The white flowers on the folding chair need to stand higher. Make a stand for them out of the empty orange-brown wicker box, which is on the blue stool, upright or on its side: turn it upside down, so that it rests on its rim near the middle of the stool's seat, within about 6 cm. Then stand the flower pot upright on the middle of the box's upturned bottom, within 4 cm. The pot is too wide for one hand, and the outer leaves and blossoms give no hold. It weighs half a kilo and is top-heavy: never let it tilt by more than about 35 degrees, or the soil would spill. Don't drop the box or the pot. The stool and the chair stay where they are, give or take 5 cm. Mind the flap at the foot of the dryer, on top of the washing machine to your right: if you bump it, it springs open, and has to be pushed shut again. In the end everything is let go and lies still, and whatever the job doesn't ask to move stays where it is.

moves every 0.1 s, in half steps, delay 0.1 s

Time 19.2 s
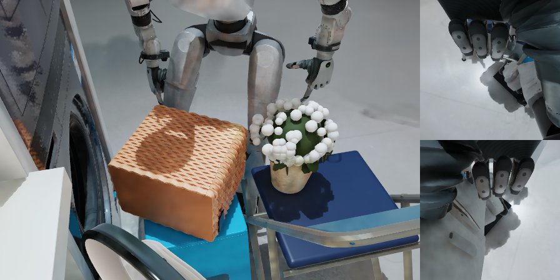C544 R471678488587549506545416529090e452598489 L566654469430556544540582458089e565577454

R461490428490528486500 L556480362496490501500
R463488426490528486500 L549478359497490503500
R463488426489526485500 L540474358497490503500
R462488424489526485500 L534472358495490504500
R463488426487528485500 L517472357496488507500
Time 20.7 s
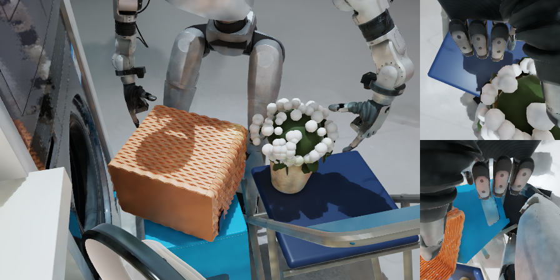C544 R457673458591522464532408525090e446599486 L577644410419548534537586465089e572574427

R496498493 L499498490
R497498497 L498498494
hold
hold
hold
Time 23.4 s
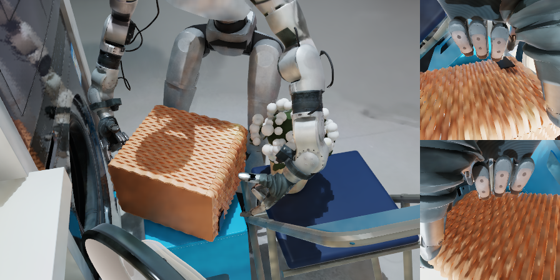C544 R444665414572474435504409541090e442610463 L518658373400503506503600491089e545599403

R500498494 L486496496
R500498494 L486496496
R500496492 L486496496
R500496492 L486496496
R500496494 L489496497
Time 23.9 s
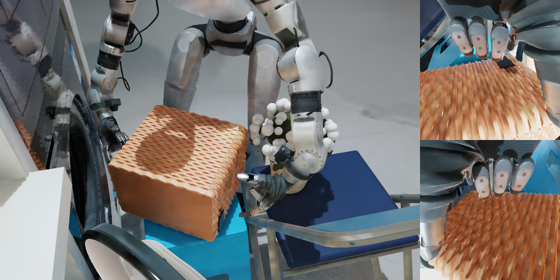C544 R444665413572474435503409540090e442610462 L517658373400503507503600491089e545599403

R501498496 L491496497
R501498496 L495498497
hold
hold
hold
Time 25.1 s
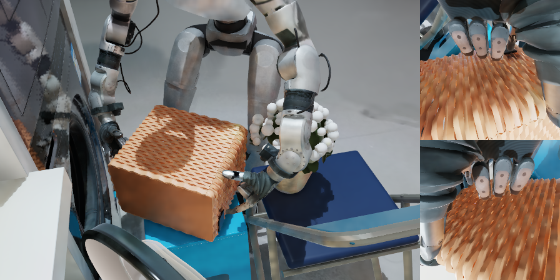C544 R449662405573475437504409541090e442610463 L509659376401504510503600491089e545600405

R540484481493496490500 L453480510503502516500
R543480483492494488500 L444474515505504524500
R537474484488492489500 L450466513504506526500
R530472489486492490500 L455460512502506529500
R529456491478492490500 L459442510502510533500
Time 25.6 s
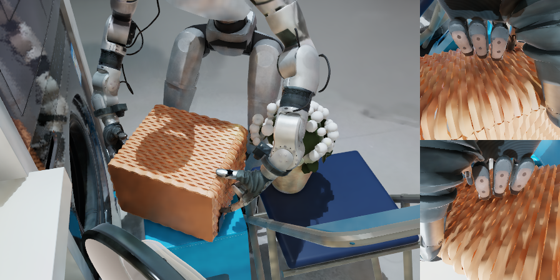C544 R452661403574473438502409542090e443610463 L507658376401505510504599490089e546600406

R527444492471490488500 L462426507499512538500
R526424490461488489500 L471404502496516543500
R528408489455486489500 L480392498495520545500
R534398488449486491500 L484386495493524544500
R536396487449488491500 L488386493490526543500
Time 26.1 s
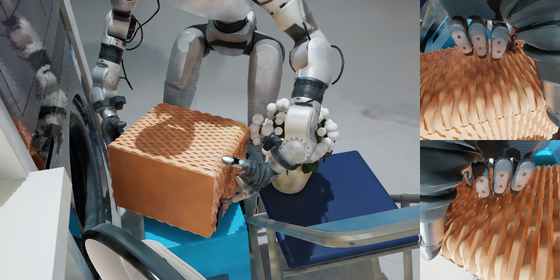C544 R452652404576466445502417555090e442609468 L509646375402495518493599487089e552596407

R533396479446490496500 L483386491481526539500
R532396474446492500500 L479386487474526537500
R527412471455494503500 L471402488472524532500
R525430473463494503500 L464418490475522529500
R525448480475492501500 L463442495484518522500
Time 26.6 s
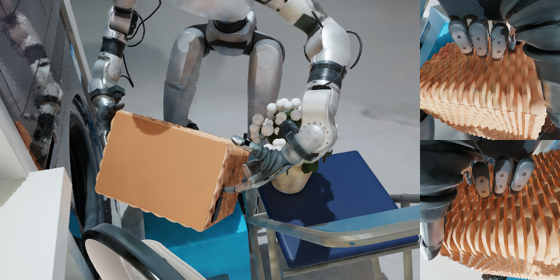C544 R452637400578456455507435576090e443608471 L512630370406490533481594473089e557589404

R527460485483488499500 L466452498489518518500
R531468491486486496500 L470462503495516518500
R532474494488486495500 L472468511500514519500
R530474497488486493500 L473470515502512520500
R530474497488486493500 L472468513500512521500
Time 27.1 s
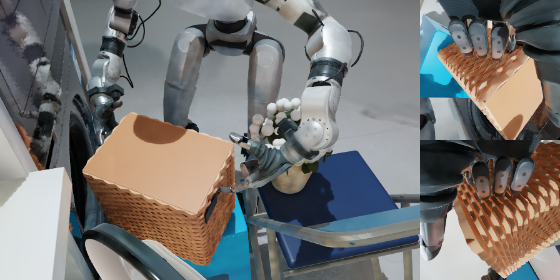C544 R452634398578457455510438578090e443608471 L510627368407493537480593468089e557588403

R530474497488486493500 L472468513500512521500
R530474497488486493500 L472468513500512521500
R530474497488486493500 L472468513500512521500
R530474497488486493500 L471468513500512521500
R540474513488486493500 L482470531500512521500
R547476532488486493500 L491470547500512521500
R553476542488486493500 L496468556500510521500
R555478542486486494500 L494462548496508522500
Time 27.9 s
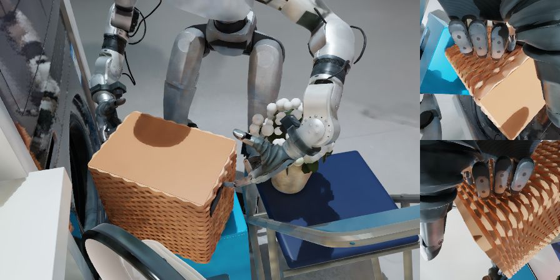C544 R454634402579457456510438578090e444607474 L513629373408493538481594470089e559587406

R555480542486486494500 L495464545494508523500
R555482544488486493500 L495466545494508523500
R550496539492486494500 L495476539498508520500
R546508534496486495500 L493488531498506515500
R539504524498484494500 L487484521500510515500
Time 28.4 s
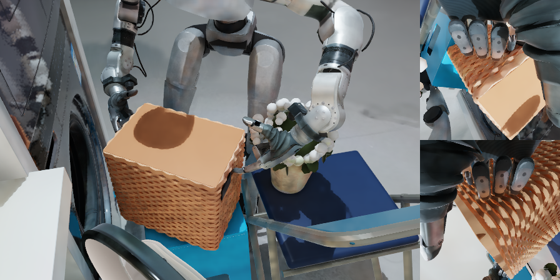C544 R459636411579458456510438578090e447605480 L518630382408493538481594470089e565585413

R535496519498484494500 L484480515500512515500
R534488515500482494500 L486476515505516511500
R534486517503478495500 L486476517509520508500
R535484519508476493500 L486476517518524505500
R533484519512474492500 L486476517523524501500
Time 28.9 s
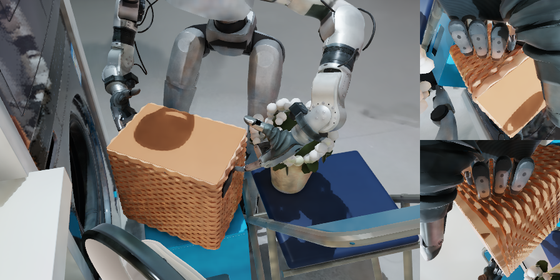C544 R459637413581460457509436576090e447604481 L519630383410495543482595473089e565584412

R532482517511474488500 L489480518526522503500
R531482513509478487500 L487482519526520504500
R529484512506482486500 L485484519521516508500
R531484511504482486500 L486484521520512511500
R531486511500484487500 L486484523516510512500
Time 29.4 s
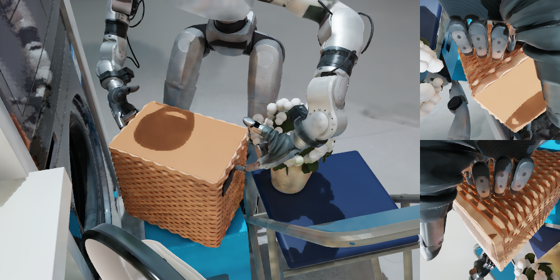C544 R459636415585465460504430571090e443600483 L519629382414497551487598484089e562583406

R530486510498486488500 L486484521512508513500
R530486510498488486500 L484484522510506514500
R530486510498488488500 L483484520509506516500
R530488510498488488500 L483486520509506516500
R530488510498488488500 L483486520511506515500
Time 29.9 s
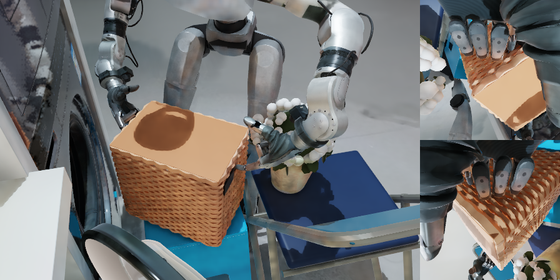C544 R459635415585465461503429570090e442600483 L519629382415496552487598486089e562583405

R530488510496488489500 L483486520510506514500
R530488510496488489500 L481486520509506514500
R530488510496488489500 L481486520509506514500
R521492506500492492500 L488490514505504511500
R511496503501496496500 L494496508504502505500
R496498507501498498500 L506498500503502503500
R481500512500498500500 L521500494502500501500
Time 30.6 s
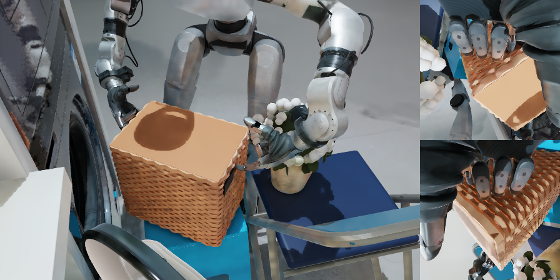C544 R459635415585465461503429570090e442600483 L519629382415496552487598487089e562583405

R480526537508496512500 L546514492499492490500
R481552562517494528500 L565528493494482479500
R486564577519490540500 L577534493489478472500
R489566581519488542500 L580532488487476471500
R498570582519484542487 L590532487484474467500
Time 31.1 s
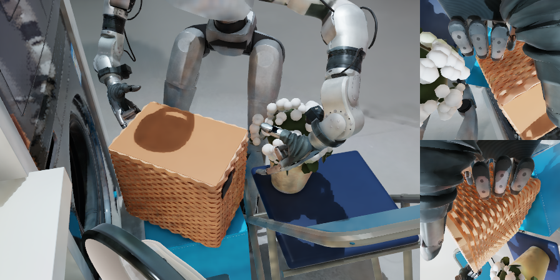C544 R457644426591482463510423563090e442597485 L531634384411506545500599487089e564581408

R510574587519480542487 L598534491483474465500
R539574578516474537484 L605534495483472464493
R562572567512470532489 L608534496482470462493
R586566543504468526485 L609532500482470462494
R602562525498466521490 L606532505484470461500
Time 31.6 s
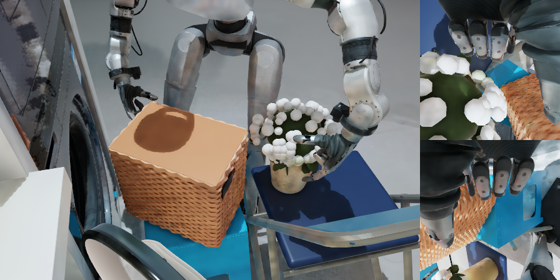C544 R463660441597513479523422557064e445598486 L552643385410535526530593480083e568579414

R611554508495466516487 L602528511484472463495
R615550500495466516490 L599526516484472463500
R619544493492466515487 L596524519483474465500
R622542490490466516491 L592524522485474465500
R625536485490466516500 L588526529486474467500
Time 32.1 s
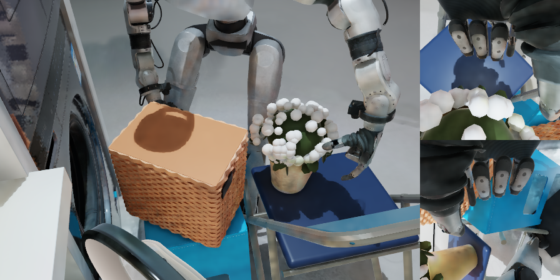C544 R486671437596526500519429568038e454606479 L572651389419558503556580480077e569580421

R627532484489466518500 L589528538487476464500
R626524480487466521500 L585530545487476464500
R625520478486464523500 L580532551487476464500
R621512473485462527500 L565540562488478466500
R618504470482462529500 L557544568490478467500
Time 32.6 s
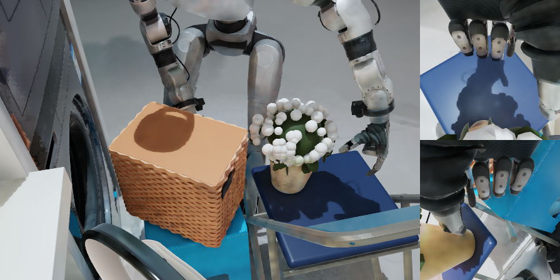C544 R511676429589542518513441579037e466613467 L586660397435574482576563485077e568585428

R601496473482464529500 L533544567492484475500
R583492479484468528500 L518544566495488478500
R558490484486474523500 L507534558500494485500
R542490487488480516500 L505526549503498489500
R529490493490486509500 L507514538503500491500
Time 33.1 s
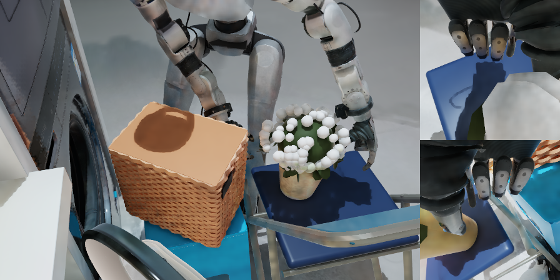C544 R528676422573561529506452588037e477612454 L587670408447579471584553490077e563592434

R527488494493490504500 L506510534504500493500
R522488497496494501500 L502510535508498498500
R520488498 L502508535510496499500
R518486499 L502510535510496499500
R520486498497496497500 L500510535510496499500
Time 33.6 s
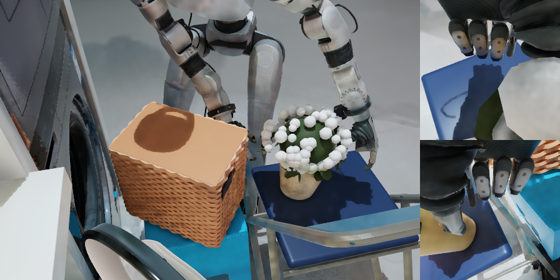C544 R530677421569566531505454589037e479611452 L588670407449580468586549487077e562593435

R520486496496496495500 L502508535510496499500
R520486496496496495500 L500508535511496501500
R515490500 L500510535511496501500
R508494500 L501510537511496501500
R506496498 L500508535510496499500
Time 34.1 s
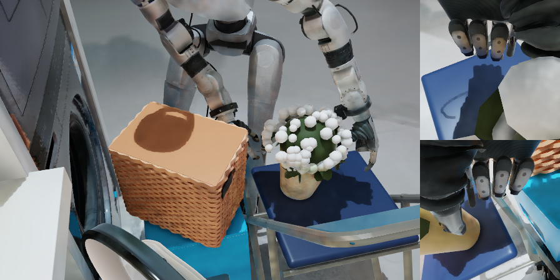C544 R532675421570565531503455589037e480611452 L588670407449580468586549487077e562593435

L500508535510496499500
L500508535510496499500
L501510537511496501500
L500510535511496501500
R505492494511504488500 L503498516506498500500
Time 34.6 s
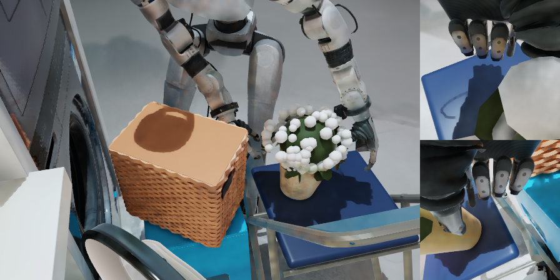C544 R532675421570565531502455589037e480611451 L588670407449580468586549487077e563593435

R509484489522508476500 L504486499500500500500
R512470478535514464500 L519470486501510496500
R509466474542516458500 L535454472499518490500
R506464473540516459500 L544448468500522485500
R504464474536514462500 L543450476500522487500
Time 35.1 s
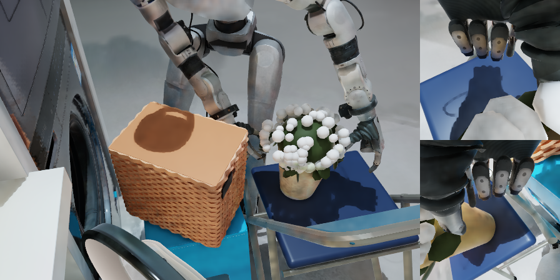C544 R535670418582542538496438579036e479611451 L590666403448581472585548480077e565590434

R500478481522510476500 L531468491501514491500
R496490489511506488500 L522482504502506493500
R496498495503504497500 L519492513
R494500495 L518492511
R494500495 L518492511
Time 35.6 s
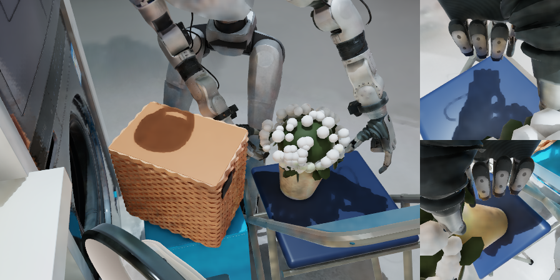C544 R536666415589527537491430571036e478612449 L592662400448582476585545472077e567587433

R495502497 L518492511
L515494508
L509496503
L507498504
L503500503
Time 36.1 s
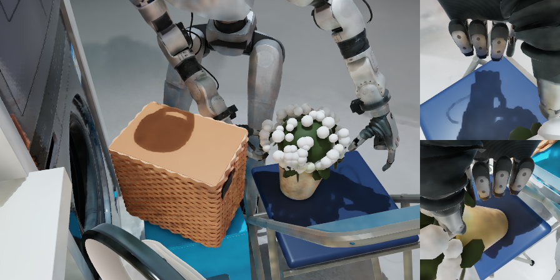C544 R535666415589526536492430571036e478612449 L594661401450583476586544473076e567587433

hold
hold
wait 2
R510492497502500499500 L485506500501506502500
R518486497506502498500 L473512500502512499500
R524480495506502498500 L462518499502518499500
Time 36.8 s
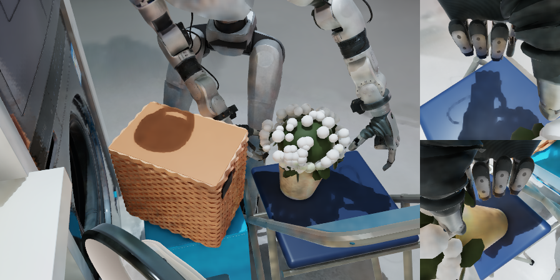C544 R536666415589526536492429570036e478611449 L594661401450584477585543471076e567587433

R529474493505502496500 L456520501504520499500
R529478491503502495500 L462516505502512501500
R529482491 L461512503502508506500
R531474491497500490500 L459510504501504510500
R533466490494500487500 L457510503502504514500
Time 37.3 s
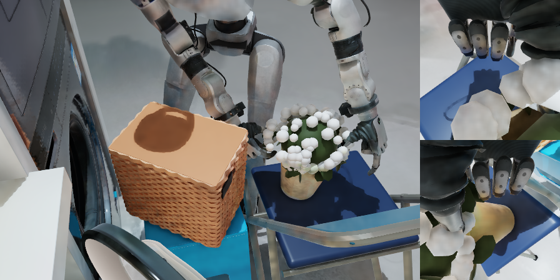C544 R540663414590524537492427568036e481610448 L587664401448584483582543463076e567587434

R528468489494500487500 L459510502502504514500
R526468488494500487500 L463510503501504516500
R528466487492500488500 L465510502500504515500
R527466485492500488500 L465510502500502515500
R527466485492500488500 L467510502502502514500
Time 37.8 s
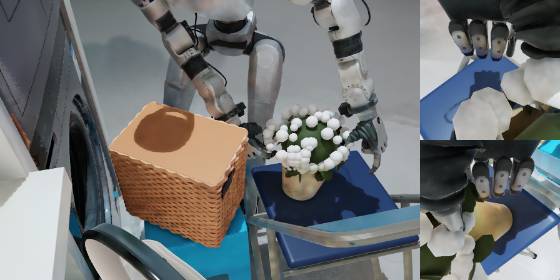C544 R540664414590523537492426567036e481610447 L587664401449584483583542463076e567586435

R527466485492500488500 L466510500502502514500
R527466485492500488500 L467510502502502514500
R527466485492500488500 L467510502502502514500
R527466485492500488500e489502485 L467510502502504514500
R527464485492500488500 L465510502502504514500
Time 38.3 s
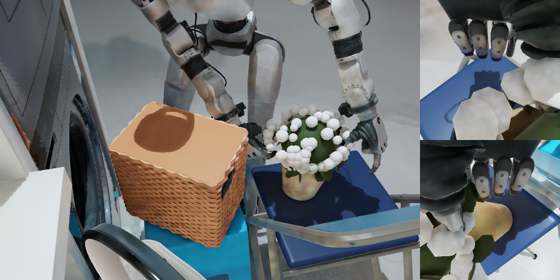C544 R540664414590524537491427568036e481610447 L587664401449584483583542463076e567586435

R531464491494500487500 L467510502500502515500
R532464494496500487500 L467508502500502513500
R528464489494500487500 L467508502500502513500
R528464489494500487500 L467510502500502515500
R528462487492500488500 L467510502502504514500
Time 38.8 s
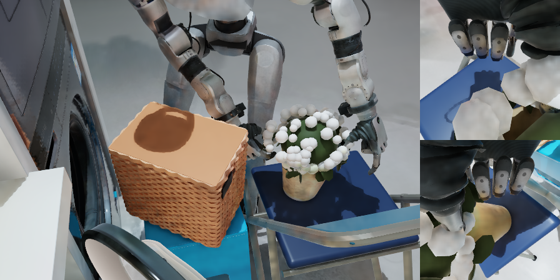C544 R540664414590525536493427568036e479611445 L587664401449584483583542463076e567586435

R528462487491500486500 L467510502502504514500
R528464487491500486500 L467508502502502512500
R527464485491500486500 L466508500500502513500
R527464485491500486500 L466508500500502513500
R527464485492500488500 L467510502500504515500
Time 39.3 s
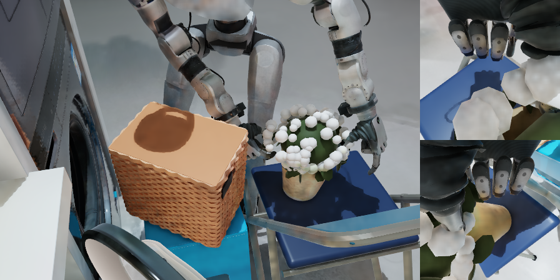C544 R540664414590525536493427568036e479611446 L587664401449584483583542463076e567586435

R527464485492500488500 L467510502502504514500
R531452484491500484500 L458508500501504516500
R534442481488500481500 L450506501500504519500
R523436487488498481500 L437500507500504519500
R512434490488498481500 L428494512500504519500
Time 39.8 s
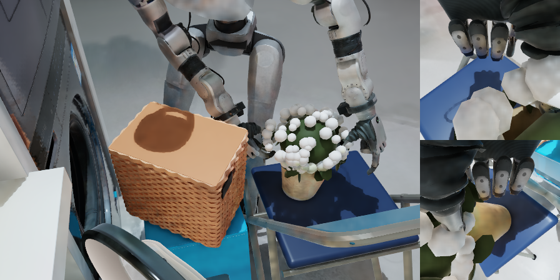C544 R539664415590524536493426567036e478611448 L586663401449584483583542463076e567585435

R501434496486498481500 L417494515500502519500
R495436497486498481500 L411496517500502519500
R491442499485498484500 L409500517500502519500
R492446500486498483500 L410502521500500519500
R500452500486498483500 L416508519501500518500
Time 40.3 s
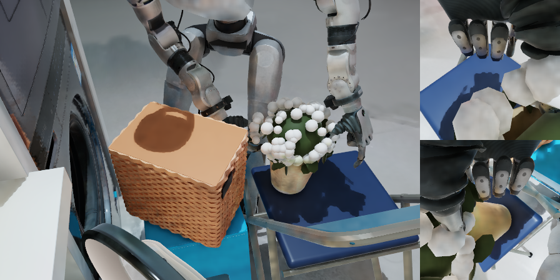C544 R531661419590523536492426567036e471614456 L577661405449584483582542462076e569581440

R504458499486498483500 L422510520502500520500
R515464493488498483500 L432516517502500520500
R521466487488498483500 L439518512502502520500
R522476489491500486500 L451520511503502516500
R520482492493500490500 L460518512505502515500
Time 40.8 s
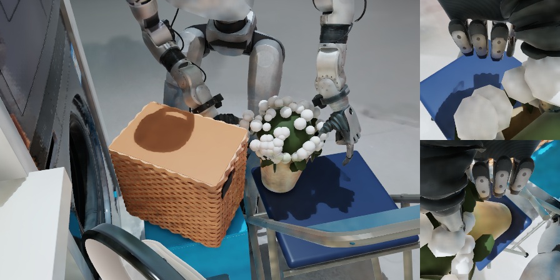C544 R526662421590524536492427568036e467614460 L572662407449584482583542462076e568582442

R515486493495500491500 L478512511505500509500
R507490496496500495500 L492506509503500503500
R503492495497500497500 L502502506502500499500
R497494497498500499500 L509502503501500498500
R487494500 L517502501
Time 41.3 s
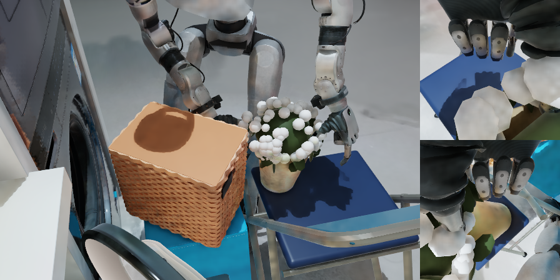C544 R525664422590524537492427568036e467614460 L572664409449584484583543464076e567583442

R478494505 L524500495
R483508505488500508500 L526510496500490506500
R493522504477498515500 L527520500502480512500
R501534504469494522500 L526528509503470516500
R504540507470492524500 L522530518503468518500
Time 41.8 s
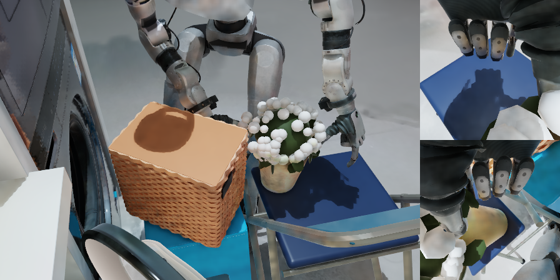C544 R522666422589531535495432573036e465614461 L577666409447583482583547469076e567585441

R511538503468492525500 L517532520504468520500
R518536503468492525500 L512532519505468517500
R522536504468492526500 L506532521505468517500
R524536503470492526500 L501532525505468517500
R514526506481494519500 L501520518504478511500
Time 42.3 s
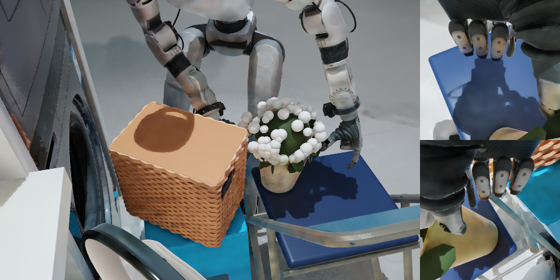C544 R525674421579554528503451587036e470614456 L580673412441576472580559490076e563592438

R503516510492496509500 L504508511502488506500
R499506509 L499502504
R505498503 L496502499
R504496501 L493502498
R504496501 L493502498
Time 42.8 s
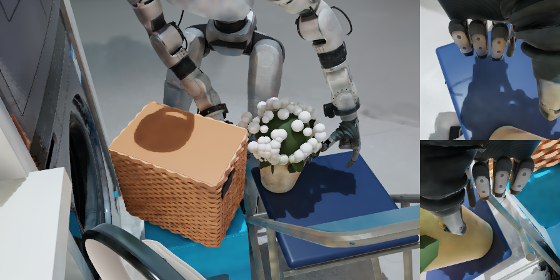C544 R526677422576560526504456590036e474613453 L580675414441575470579561497076e561595437

R504496501 L495502497
hold
hold
hold
hold
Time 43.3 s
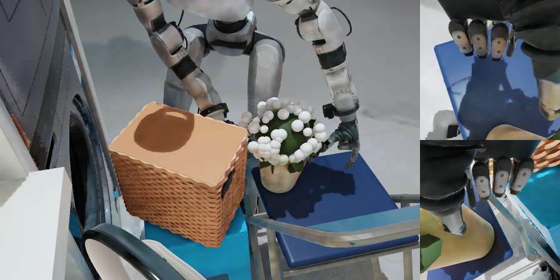C544 R526676422576560526504456590036e474613453 L580675414440574469578562497076e560595437

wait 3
R517490493 L479510498499502502500
R531480486502502499500 L460522498495504506500
R535476485501502498500 L455520497496504507500
R529480487498502494500 L463510495498506507500
R540468486494500487500 L456506499500508513500
R557448480491498478500 L435510499500508521500
